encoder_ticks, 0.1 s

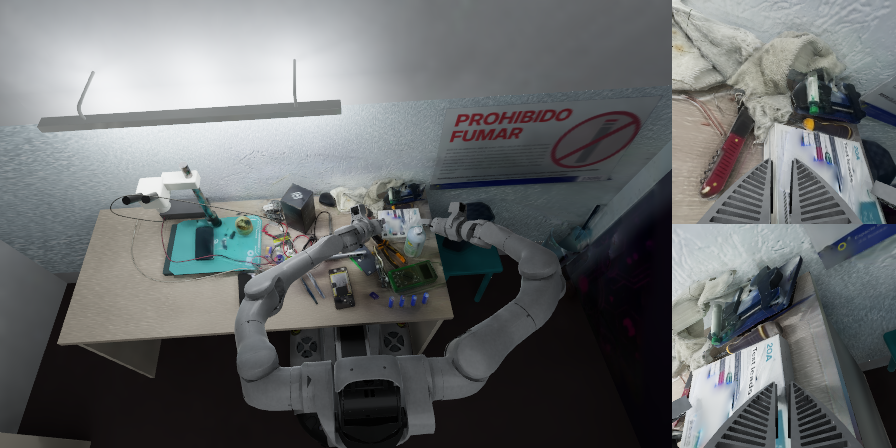R joints 17 -60 -143 -78 139 -15 10, 670 -319 39, 60 37 -71, -9 -85 -52, 11. L joints 28 18 76 -74 -115 10 38, 686 -146 42, 59 -45 -67, -5 -85 52, 19. Camera -146 49 1367, 53 -1 -85, -6 -100 -2
2244,1363,419,1158,3626,1882,2161,11,2366,2247,2915,1203,743,2167,2478,19

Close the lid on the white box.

2245,1363,420,1152,3628,1885,2157,24,2372,2242,2902,1207,754,2185,2480,17
